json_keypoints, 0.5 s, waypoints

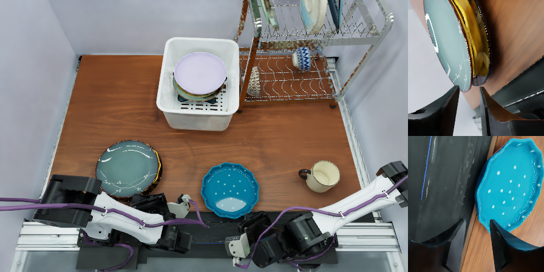R 31 -121 69, 36 57 -74, 78 25 57, 34. L 94 216 81, 78 22 -58, -54 -24 -81, 28. Camera -160 19 971, 48 -1 -88, 0 -100 1
{"right": {"points": [-12.9, -189.4, 157.8, 9.7, -128.2, 53.5, 51.7, -114.6, 84.5]}, "left": {"points": [0.1, 189.7, 150.7, 81.3, 210.1, 61.4, 106.9, 221.3, 100.0]}}

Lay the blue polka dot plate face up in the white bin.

{"right": {"points": [-12.3, -184.6, 152.3, 14.9, -121.8, 50.1, 55.2, -108.5, 83.1]}, "left": {"points": [1.1, 189.3, 151.7, 83.1, 210.0, 63.5, 108.1, 220.9, 101.7]}}
